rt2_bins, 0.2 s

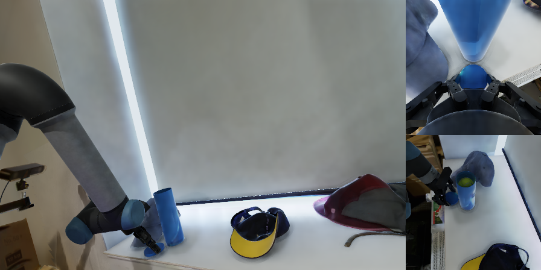R 472 231 21, 40 -15 -91, -34 -94 0, 71. Camera 13 -459 364, 81 59 2, 58 -78 -26

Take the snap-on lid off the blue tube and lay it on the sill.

0 128 128 127 128 129 128 0
